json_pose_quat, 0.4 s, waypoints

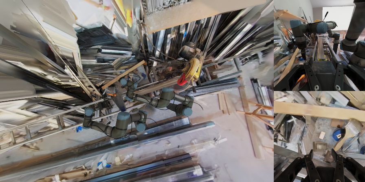R 582 322 100, 0 -1 -100, 37 -93 0, 68. L 415 531 269, 0 -97 -26, -100 0 0, 71. Camera 402 226 1525, 4 -1 -100, -31 -95 0
{"right": {"position": [0.582, 0.322, 0.100], "rotation": [0.002, 0.982, 0.188, -0.002], "gripper": 0.068}, "left": {"position": [0.415, 0.531, 0.269], "rotation": [0.430, 0.561, -0.562, 0.430], "gripper": 0.071}}

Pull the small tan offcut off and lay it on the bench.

{"right": {"position": [0.583, 0.323, 0.137], "rotation": [0.001, 0.982, 0.188, -0.001]}, "left": {"gripper": 0.072}}
